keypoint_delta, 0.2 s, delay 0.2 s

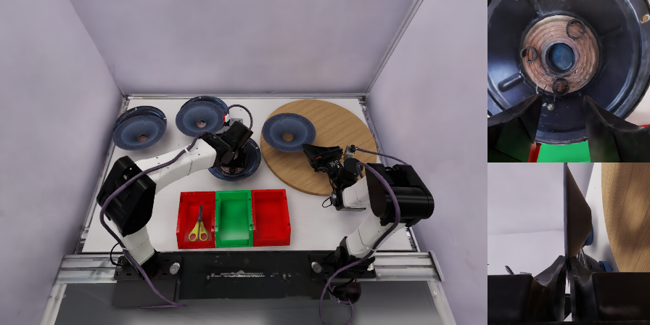R 230 725 496, -36 10 93, 5 99 -8, 2. L -37 750 451, 6 82 57, 100 -2 -7, 45. Camera 856, 0 86 51, 100 0 0

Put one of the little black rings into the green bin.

R500500500500504500500495500 L497534501495504497504503496
